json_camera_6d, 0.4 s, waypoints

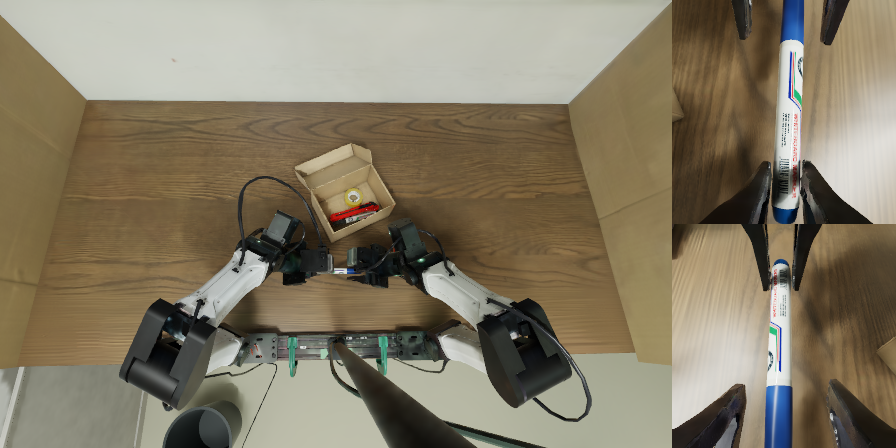R 41 117 843, -80 19 57, 1 -95 32, 45. L -54 120 845, 55 30 78, 0 93 -36, 15. Camera 903, 3 -32 -95
{"right": {"position": [0.041, 0.117, 0.843], "rotation": [-0.603, -0.265, -0.752, 0.010, -0.946, 0.325], "gripper": 0.045}, "left": {"position": [-0.054, 0.120, 0.845], "rotation": [0.834, -0.195, -0.517, -0.002, 0.935, -0.356], "gripper": 0.015}}

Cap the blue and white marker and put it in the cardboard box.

{"right": {"position": [0.077, 0.118, 0.819], "rotation": [-0.610, -0.298, -0.735, 0.179, -0.954, 0.238], "gripper": 0.045}, "left": {"position": [-0.065, 0.116, 0.845], "rotation": [0.843, -0.181, -0.507, 0.001, 0.942, -0.336], "gripper": 0.000}}
